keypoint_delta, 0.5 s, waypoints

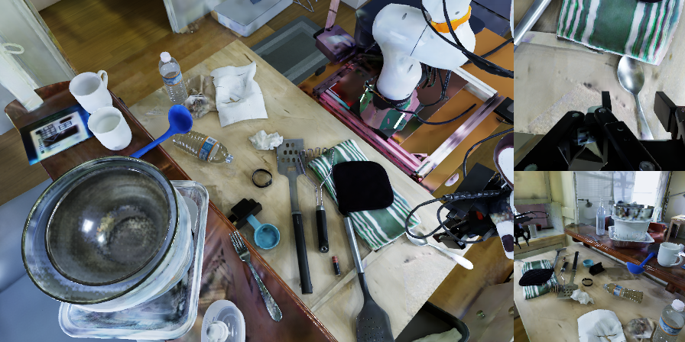R 451 781 228, -22 97 9, 71 9 70, 47. Camera 917, 0 89 45, 100 0 0

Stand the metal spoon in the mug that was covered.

R587579469516506501483494515
